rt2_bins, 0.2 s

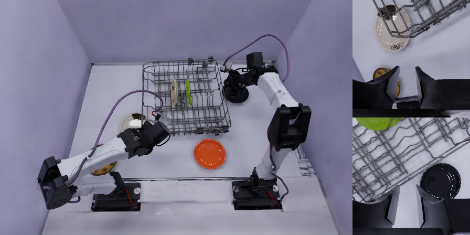R 433 -214 158, 37 55 -75, 87 -48 8, 33. L 195 180 138, 67 4 -75, -41 -82 -41, 32. Camera -174 53 953, 50 -1 -87, -2 -100 0

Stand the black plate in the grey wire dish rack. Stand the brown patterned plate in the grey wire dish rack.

0 129 109 120 108 108 155 153 107 149 111 154 127 120 156
